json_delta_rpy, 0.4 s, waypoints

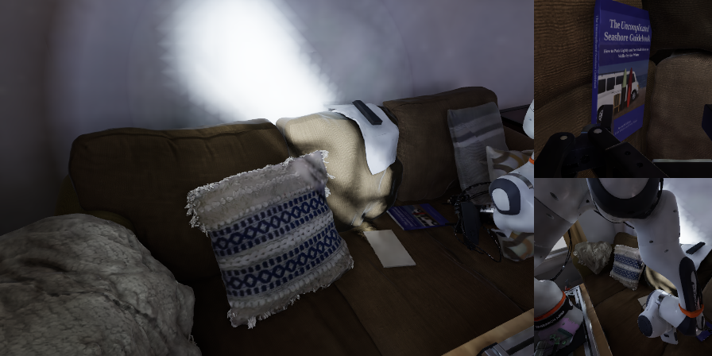R 531 -245 277, 79 -6 -62, 61 -3 79, 75. Camera -15 762 994, 76 -33 -56, -36 -93 7

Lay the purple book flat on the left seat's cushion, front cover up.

{"arm": {"position": {"x": 35.9, "y": -26.9, "z": -90.4}, "rotation": {"roll": 0.5, "pitch": 0.2, "yaw": -0.3}, "grip": 0.58}}
